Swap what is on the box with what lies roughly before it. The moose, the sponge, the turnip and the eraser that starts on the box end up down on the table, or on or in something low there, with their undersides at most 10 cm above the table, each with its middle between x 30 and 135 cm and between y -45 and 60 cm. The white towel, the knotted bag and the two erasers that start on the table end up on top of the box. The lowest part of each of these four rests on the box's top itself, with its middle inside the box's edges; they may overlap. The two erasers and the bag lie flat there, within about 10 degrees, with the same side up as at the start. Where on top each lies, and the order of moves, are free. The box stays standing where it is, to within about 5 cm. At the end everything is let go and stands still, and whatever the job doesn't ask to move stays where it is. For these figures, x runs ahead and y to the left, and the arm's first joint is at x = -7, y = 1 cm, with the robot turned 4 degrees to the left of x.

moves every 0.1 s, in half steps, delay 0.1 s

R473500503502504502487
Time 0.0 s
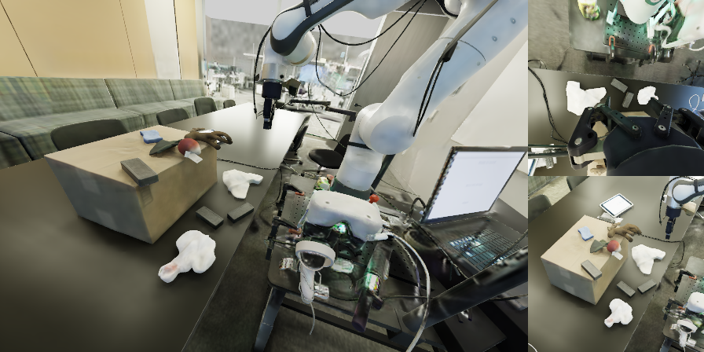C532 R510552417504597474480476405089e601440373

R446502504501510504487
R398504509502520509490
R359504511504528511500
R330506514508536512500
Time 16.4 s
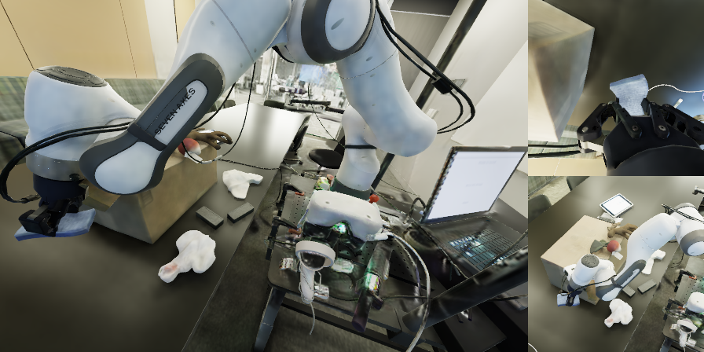C532 R397597315460591493515499401052e517481350

R605622433504456501490
R598628438502458500490
R590636444502460500490
R585640449502460502490
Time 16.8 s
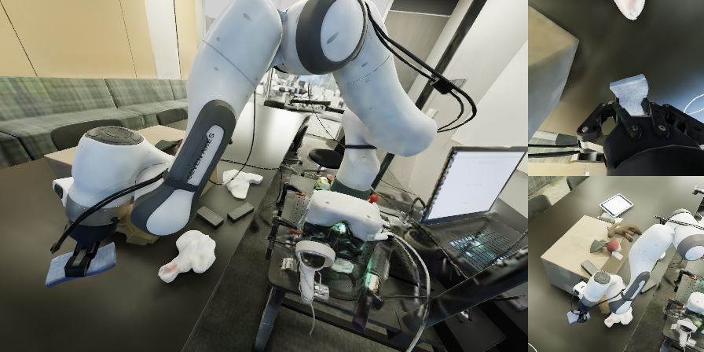C532 R410618305463592486535500406052e515488349

R567630460500464502490
R553618468500470502490
R531592476500476502490
R512570480500482502490
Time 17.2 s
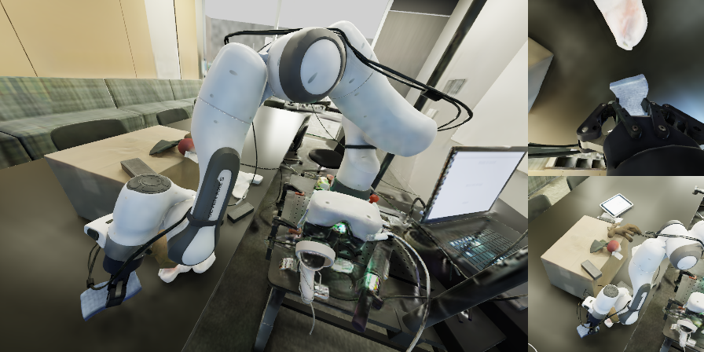C532 R421639301466592482548500412052e511500347

R499546484498486502490
R493530484497490504490
R493518484497492504490
R495512485498494502490
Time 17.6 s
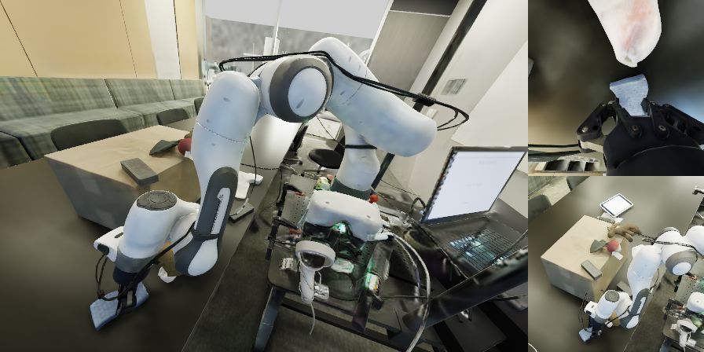C532 R421647301466592480551501414052e509507347

R497506485
R499504485
R502504488
R504504489
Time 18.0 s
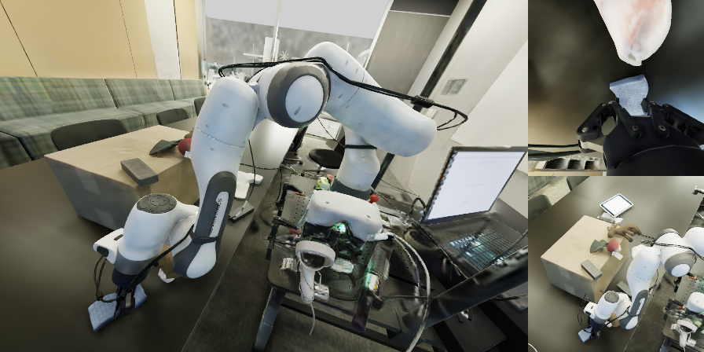C532 R420648300465592480551501414052e509509347

R506504489
R508504489
R508504491
R508504491
R508504491
R508504491
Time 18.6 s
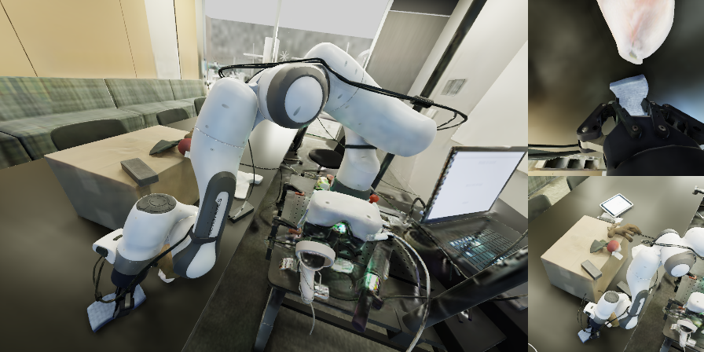C532 R419648300465591480552501414052e509509347

R508504491
R510504492
R510504492
R510504492
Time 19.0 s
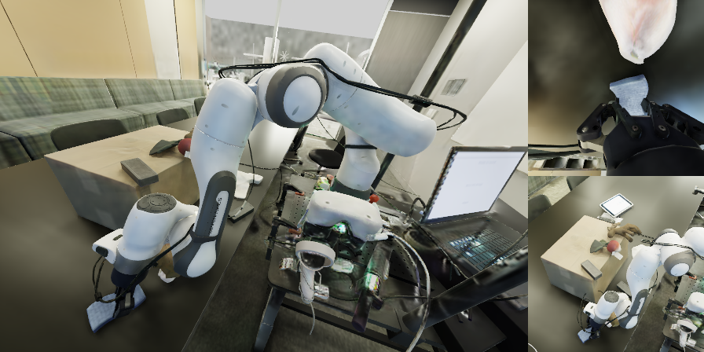C532 R419648300465591479552500415052e509509348

R510502492500498498518
R509502494500500498518
R509496498500500498518
R506490499500500498512
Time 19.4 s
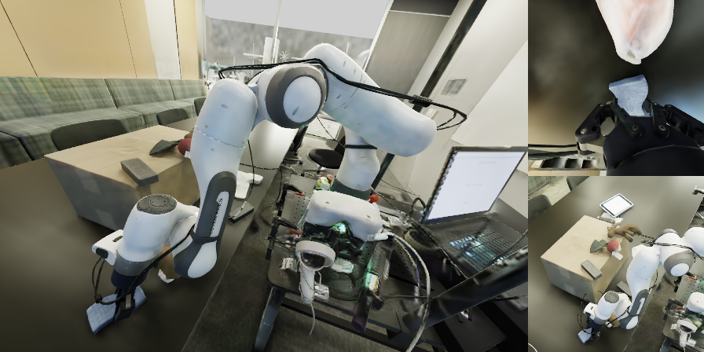C532 R420649299466591479553500415068e509510348

R505458507
R504430513
R509382536498500498500
R519342559498498498500
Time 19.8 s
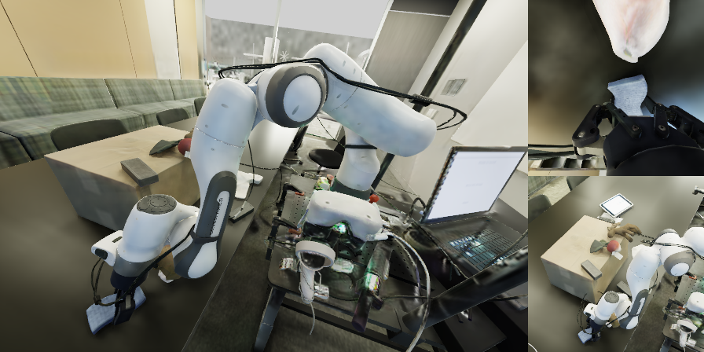C532 R420646298465591478553500415070e509508350

R538318585499494494500
R559308603500492492500
R586320613500490492500
R607338619502490492500
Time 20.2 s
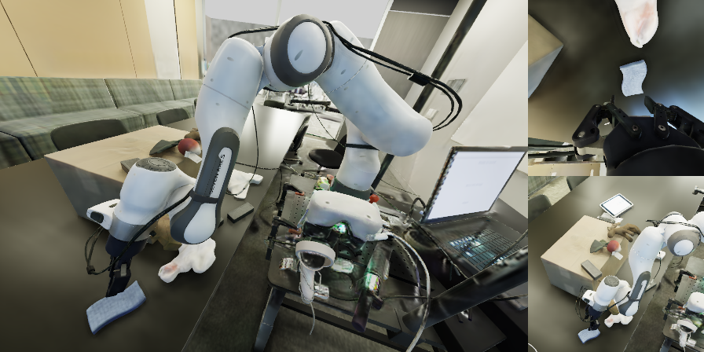C532 R419622308466590473555496416070e512489364

R628376619502490490500
R638404617504490491500
R645438616504490491500
R645460616503490493500
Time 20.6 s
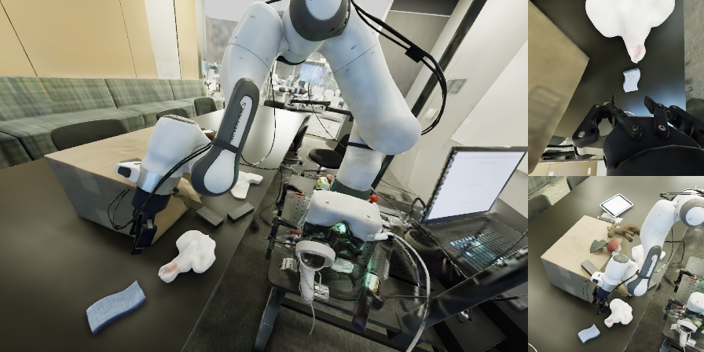C532 R431607324469590469558492419070e521474382

R644484618502490492500
R642498619501490494500
R641512625501490496500
R640522627499492496500
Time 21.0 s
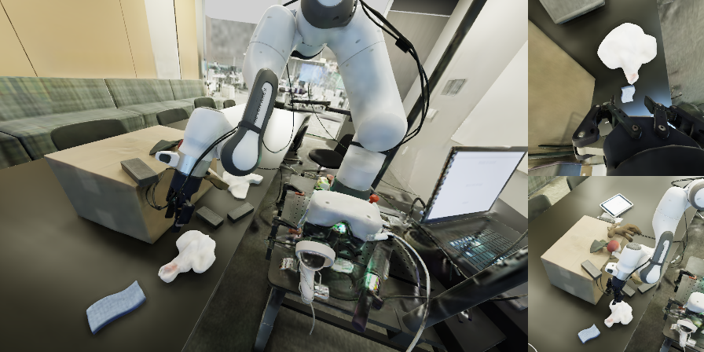C532 R448607340475591466562488422070e531468398

R640530629498492498500
R636536628496492497500
R630542629494492497500
R624546628493492497500
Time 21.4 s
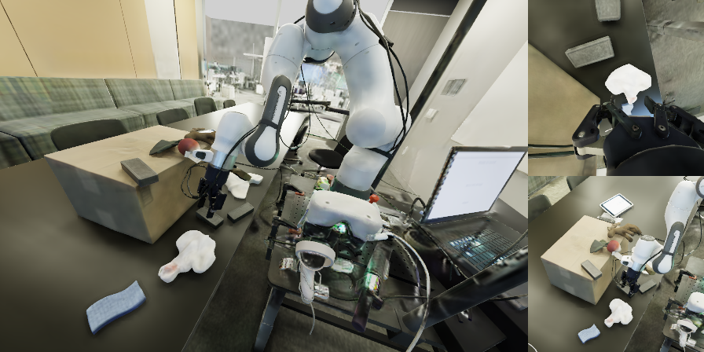C532 R464613359478591465564486425070e540469413

R619548629493490495500
R617548631493490495500
R611542632493492495500
R605538632493492495500
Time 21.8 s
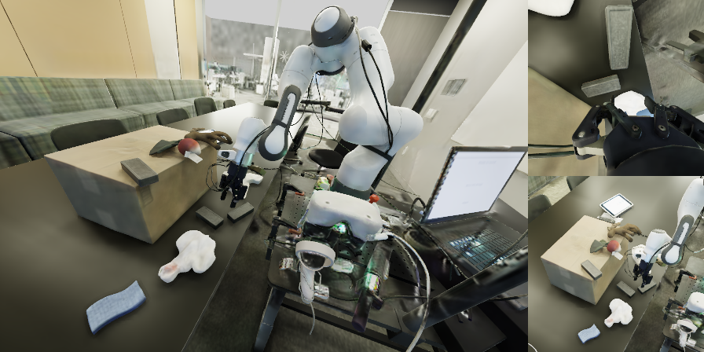C532 R481621384482590461567483428070e558475431

R592528624494492497500
R577522617494492497500
R549512573496494497500
R528504532
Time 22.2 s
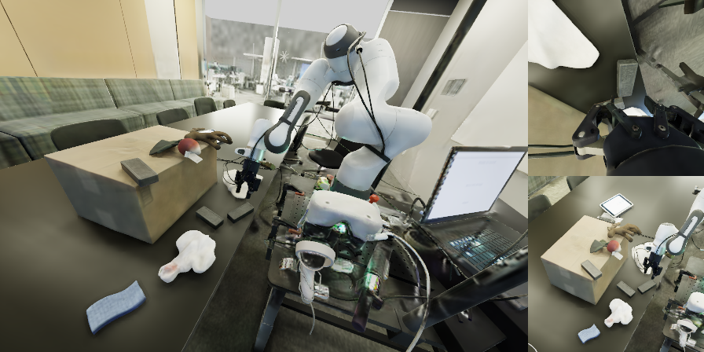C532 R493625404483590459569481430070e574479440

R515500499
R511500486499496496500
R512500488501496494500
R516502493501498494500
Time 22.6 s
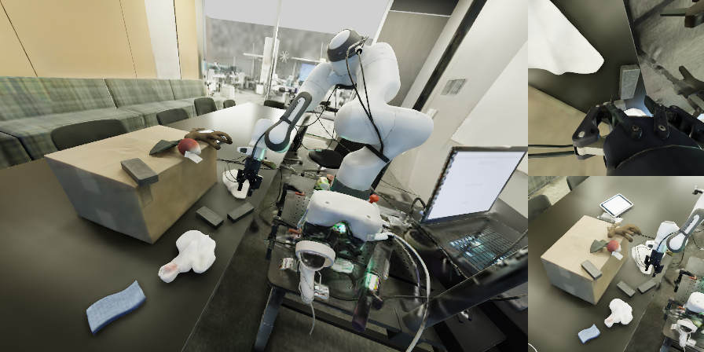C532 R493625404483589457570480431070e578481441

R515502497
R514500501
R514500503
R512500502
